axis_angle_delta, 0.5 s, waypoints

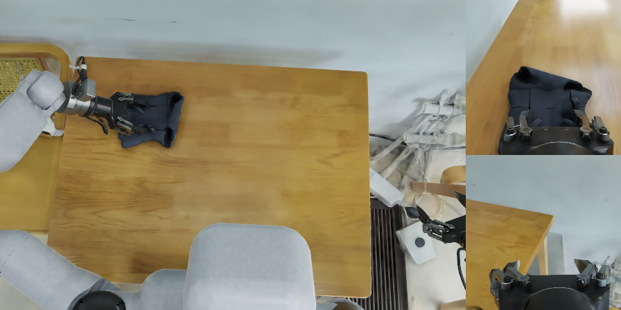R 296 -442 181, 75 32 -58, 38 -92 -1, 88. L 510 225 20, 8 -73 -68, -100 -9 -1, 61. Camera -22 -18 1414, 30 2 -95, 5 -100 0

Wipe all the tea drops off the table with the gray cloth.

left position: -0.8 0.1 2.0; rotation: 0.56 0.79 -0.23 1.0; gripper: 8.8
